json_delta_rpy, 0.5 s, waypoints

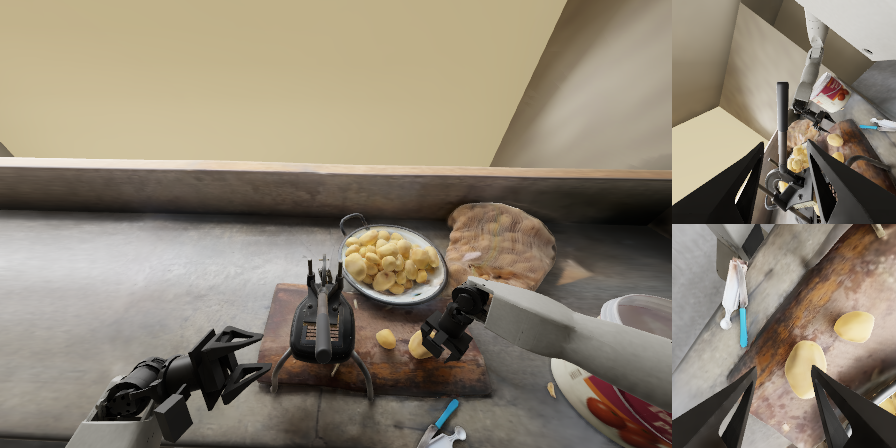R 414 -225 155, -19 19 -96, 79 62 -3, 63. L 310 188 404, 16 -97 21, -53 -26 -81, 51. Base. Camera 155 62 810, 79 -1 -62, 0 -100 1

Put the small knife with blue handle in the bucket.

{"right": {"position": {"x": -110.0, "y": -9.6, "z": -25.0}, "rotation": {"roll": -5.3, "pitch": -8.3, "yaw": -3.5}, "grip": 0.37}, "left": {"position": {"x": 0.2, "y": 0.7, "z": 1.0}, "rotation": {"roll": -0.6, "pitch": -0.2, "yaw": 0.4}, "grip": 0.58}}
